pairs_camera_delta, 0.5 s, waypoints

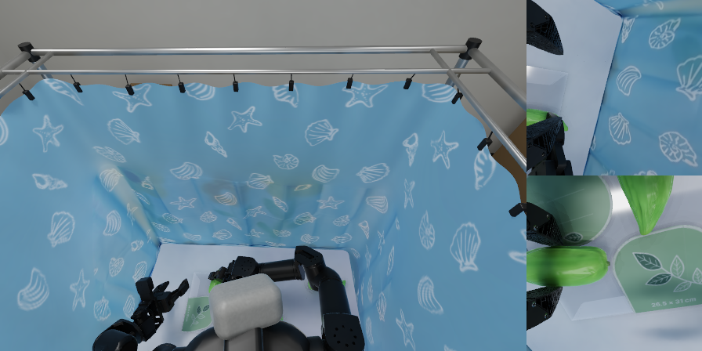R -227 515 1251, -45 46 76, -85 -49 -21, 49. L -363 447 1090, 13 -19 97, 97 -20 -17, 79. Camera 1313, -3 -64 -77

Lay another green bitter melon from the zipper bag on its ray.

R: position x=+12 y=-42 z=-54 rotation rx=-0.3 ry=-3.0 rz=-5.0 grip=-24 | L: position x=+0 y=+0 z=+0 rotation rx=+0.0 ry=-0.1 rz=+0.0 grip=+1
